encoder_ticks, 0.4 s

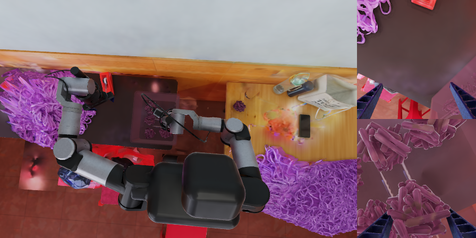R joints -71 -9 74 -83 -53 69 -64, 295 162 64, 12 35 -93, 90 -43 -5, 72. L joints -43 84 -33 -71 87 93 58, 337 515 199, -7 4 -100, 55 -83 -7, 102. Camera 195 70 1154, 10 1 -100, 8 -100 0
1236,1949,2886,1105,1444,2830,1315,72,1559,3002,1672,1239,3033,3101,2707,102

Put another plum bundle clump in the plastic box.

1224,1953,2919,1121,1439,2801,1326,82,1559,3002,1672,1239,3033,3101,2707,103
